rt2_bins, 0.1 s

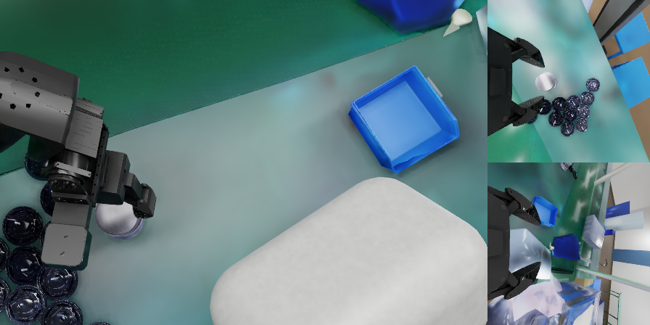R 259 -455 216, 75 28 -60, 37 -93 1, 92. L 288 201 109, -21 9 -97, 42 91 -1, 75. Camera 143 50 1091, 15 -5 -99, -32 -95 0

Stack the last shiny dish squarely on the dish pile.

0 128 128 128 128 128 128 0 128 128 128 128 128 128 49
